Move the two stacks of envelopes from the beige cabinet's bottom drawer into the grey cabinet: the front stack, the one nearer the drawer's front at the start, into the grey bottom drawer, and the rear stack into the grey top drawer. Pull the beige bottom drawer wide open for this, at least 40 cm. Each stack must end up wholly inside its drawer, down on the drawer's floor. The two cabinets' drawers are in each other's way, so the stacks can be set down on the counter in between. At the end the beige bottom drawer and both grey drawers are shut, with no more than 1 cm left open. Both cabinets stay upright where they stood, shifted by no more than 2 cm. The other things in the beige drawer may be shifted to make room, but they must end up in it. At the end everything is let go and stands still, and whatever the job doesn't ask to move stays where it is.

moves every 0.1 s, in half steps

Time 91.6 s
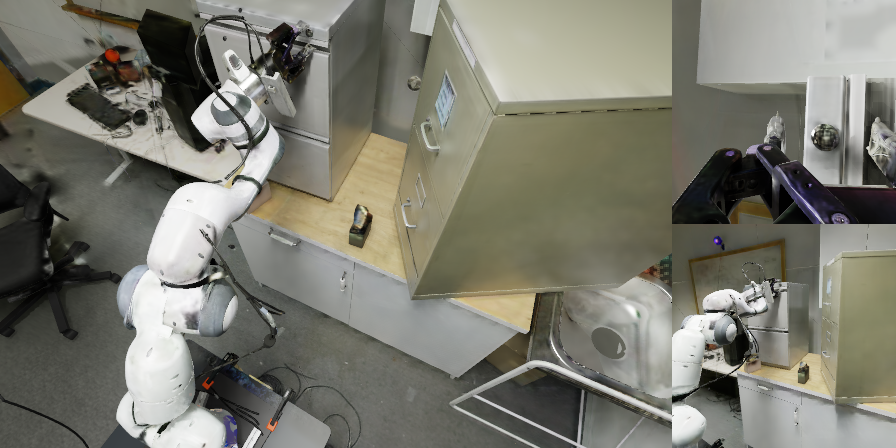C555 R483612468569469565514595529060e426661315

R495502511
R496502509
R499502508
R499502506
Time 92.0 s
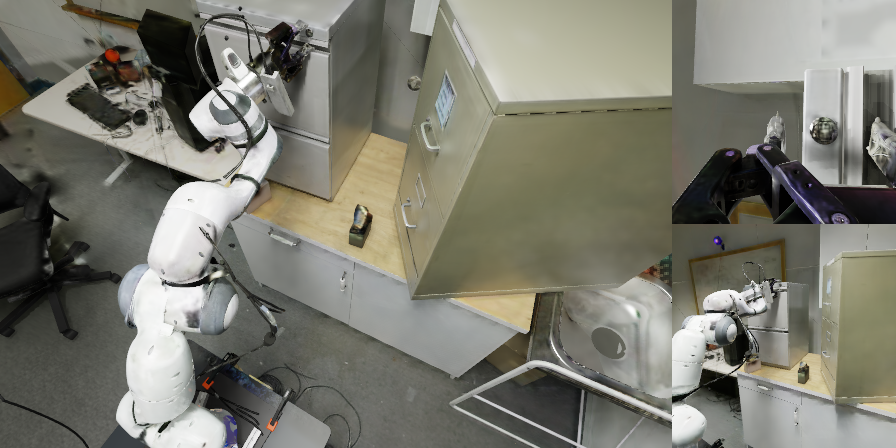C555 R482613469570471566512595529060e426662316

hold
hold
R503498497
R504498495
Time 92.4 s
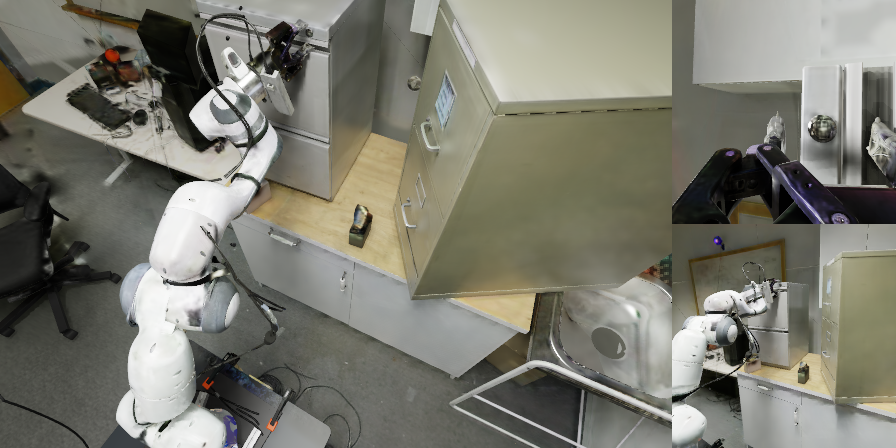C555 R482613469570471566512595529060e426663317

R502500496
R502500496
hold
R501494498
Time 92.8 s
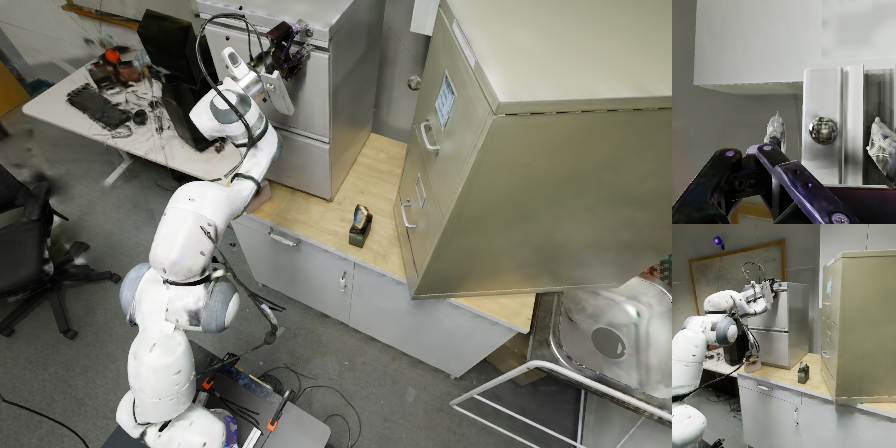C555 R482612469570470565512595530060e426663317

R500488500
R500480500
R499476502
R499470502
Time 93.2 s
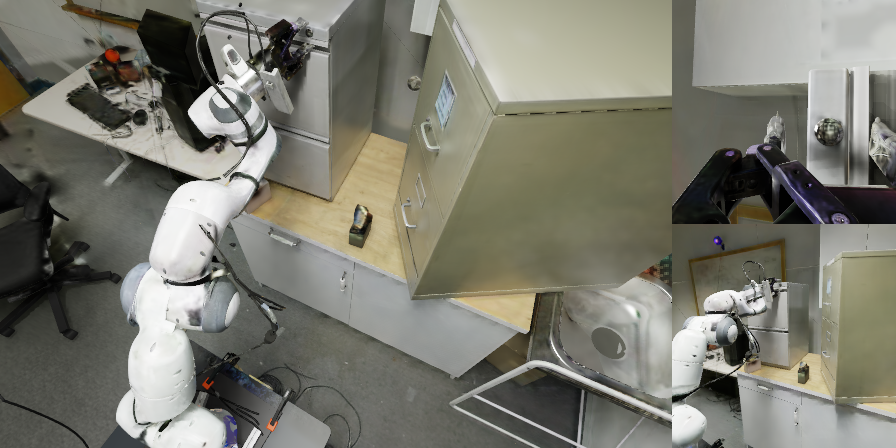C555 R482611469571472565512595528060e426663318

R498460499
R494448493
R491436485
R485432470504498495500
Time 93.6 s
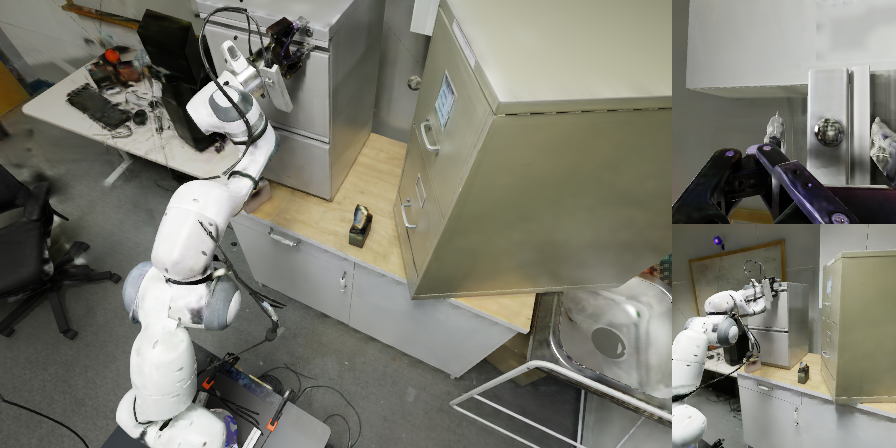C555 R482611470572474565510596526060e426664318

R478428456506496496500
R467430429507496494500
R457430403507496494500
R445432379507496494500
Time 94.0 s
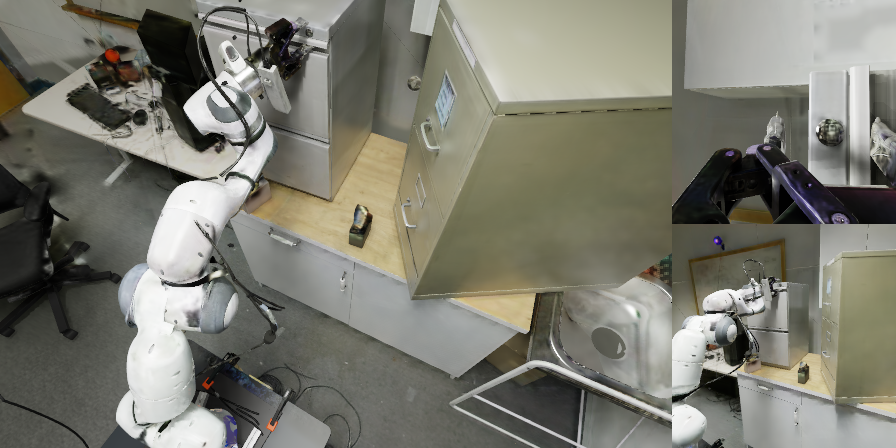C555 R481611467572476565509596525060e425661315

R450432387508496492500
R444432376509498493500
R441432373510498491500
R437432362510498491500
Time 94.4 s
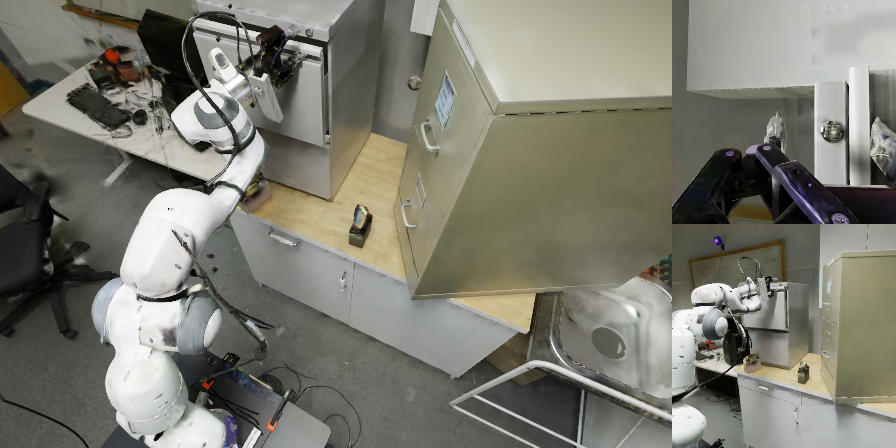C555 R478611458572478566508597524060e421654304

R444432381511498489500
R443432374511498489500
R441432373514498488500
R439432363514498488500
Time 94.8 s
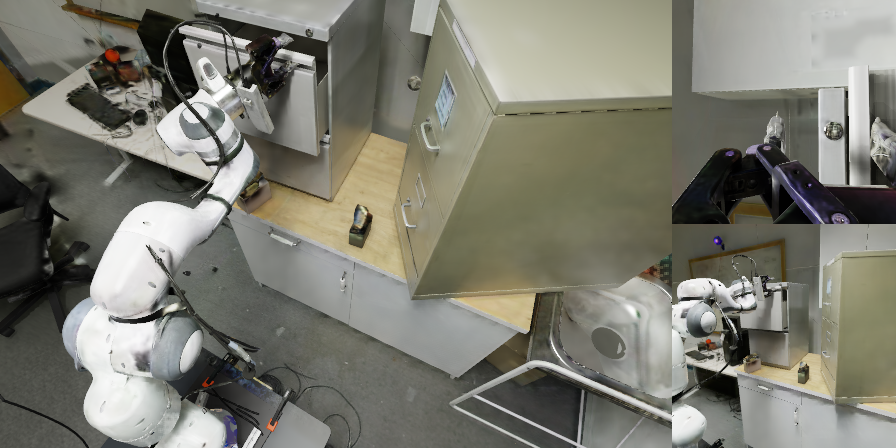C555 R474611448572478566507597524060e416649293

R446432381514498488500
R442432375514500488500
R442432375514500488500
R438432365514500488500
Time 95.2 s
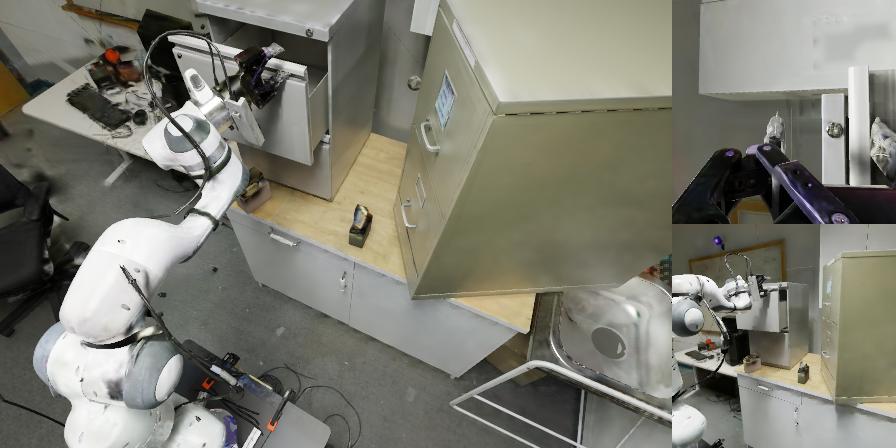C555 R469611438571478566507597524060e412647282

R445432383514500488500
R444432376514500488500
R442432375514500488500
R438432365513498490500
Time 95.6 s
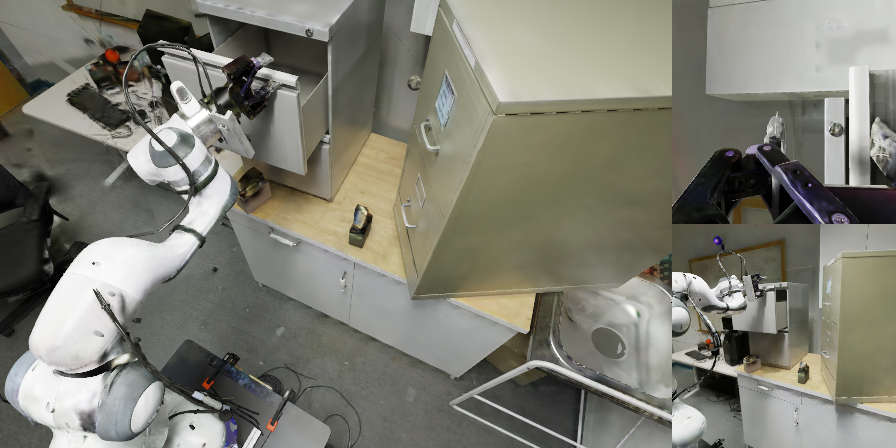C555 R465611428571478566508597524060e408646272

R447432384513498490500
R443432378513498490500
R442432375513498490500
R439434367513498490500
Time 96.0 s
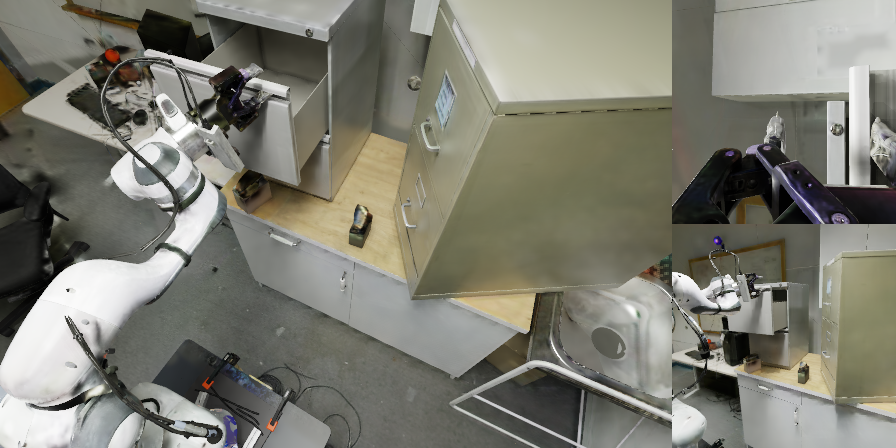C555 R461611418571477566508597524060e404646263

R447434386513498490500
R443434378513498490500
R442434377513498490500
R439436367511500489500
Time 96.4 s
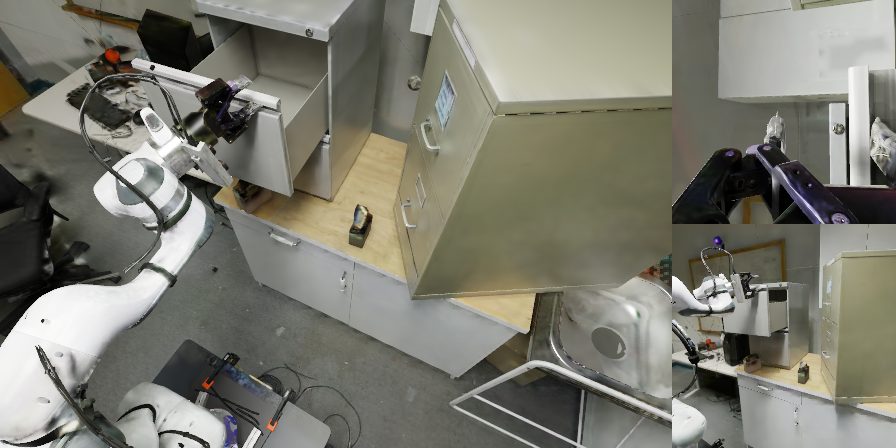C555 R457611408571477566508597525060e399648253

R447436386511500489500
R443438380509500489500
R450438398510498487500
R453444406510498487500
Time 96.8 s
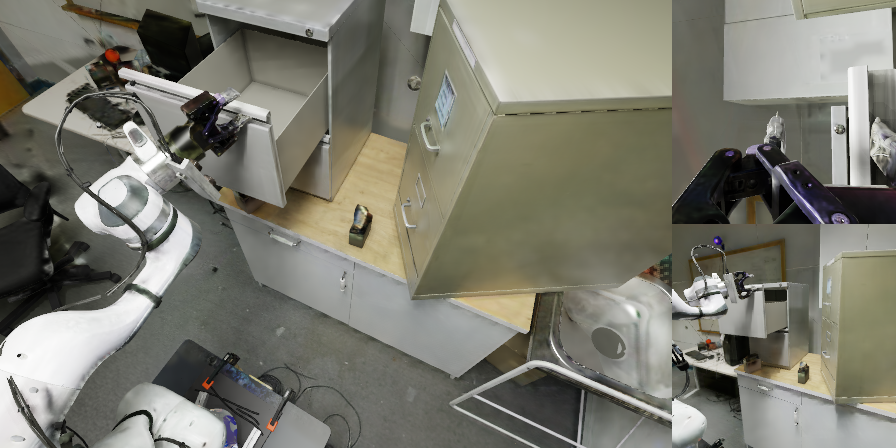C555 R453611399572477566507596526060e396651244

R455450411510498487500
R468474443509500489500
R481498472507500488500
R487502486507500490500
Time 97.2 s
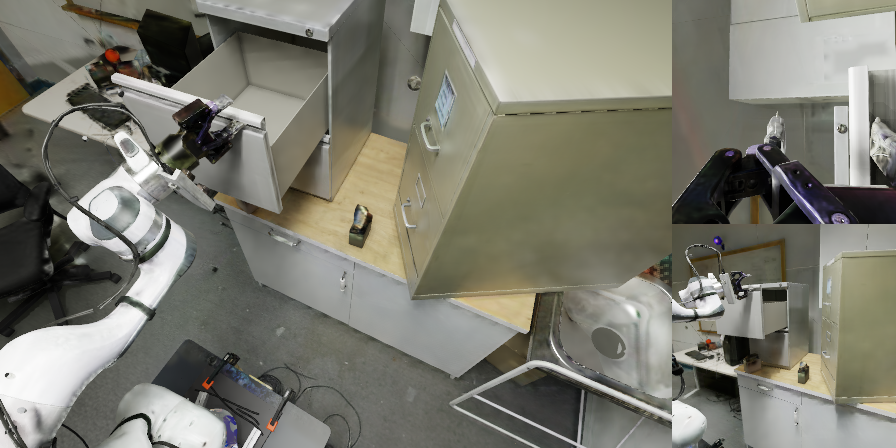C555 R451611395571475566509596527060e394653240

R489510489507500490500
R489520489506500492500
R482526475505500493500
R476530464504500495500
